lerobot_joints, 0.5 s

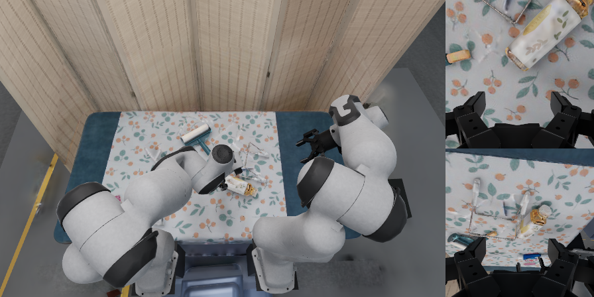R joints -14 -7 -22 -137 29 101 -6, 362 -371 236, -3 66 -75, -100 -4 1, 72. L joints -10 -15 -38 -159 -1 152 -22, 298 -18 140, 17 5 -98, -92 -35 -17, 77. Camera -136 -12 1177, 49 -3 -87, -3 -100 1
{"right_j1.pos": -14.4, "right_j2.pos": -7.2, "right_j3.pos": -22.2, "right_j4.pos": -136.8, "right_j5.pos": 29.0, "right_j6.pos": 100.6, "right_j7.pos": -5.9, "right_grip.pos": 85, "left_j1.pos": -9.7, "left_j2.pos": -15.5, "left_j3.pos": -38.0, "left_j4.pos": -159.2, "left_j5.pos": -0.8, "left_j6.pos": 151.5, "left_j7.pos": -22.1, "left_grip.pos": 90}

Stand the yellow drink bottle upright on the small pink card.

{"right_j1.pos": -14.4, "right_j2.pos": -7.2, "right_j3.pos": -22.2, "right_j4.pos": -136.8, "right_j5.pos": 29.0, "right_j6.pos": 100.6, "right_j7.pos": -5.9, "right_grip.pos": 84, "left_j1.pos": -8.1, "left_j2.pos": 3.7, "left_j3.pos": -53.1, "left_j4.pos": -141.8, "left_j5.pos": 33.0, "left_j6.pos": 138.9, "left_j7.pos": -26.0, "left_grip.pos": 90}
